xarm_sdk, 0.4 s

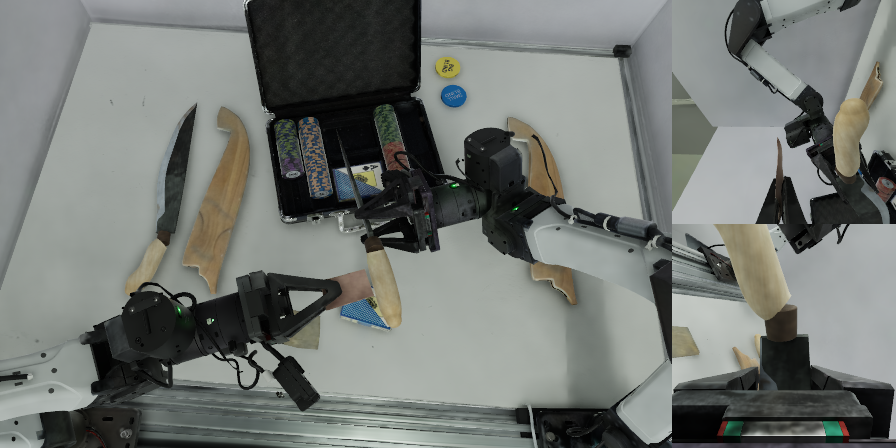R 268 -38 189, -22 96 -14, 49 24 84, 41. L 146 14 292, 28 -96 8, 7 -6 -100, 4. Camera -5 7 851, 38 0 -92, 1 -100 0
right.set_servo_cartesian([268.0, -38.1, 188.8, 99.5, -31.9, -171.9])
right.set_gripper_position(367)
left.set_servo_cartesian([145.9, 14.4, 291.8, -85.3, 3.1, -163.6])
left.set_gripper_position(35)

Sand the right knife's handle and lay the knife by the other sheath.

right.set_servo_cartesian([262.6, -31.6, 230.4, 94.1, -23.6, -165.4])
right.set_gripper_position(241)
left.set_servo_cartesian([145.9, 14.4, 291.6, -85.5, 3.1, -163.6])
left.set_gripper_position(0)
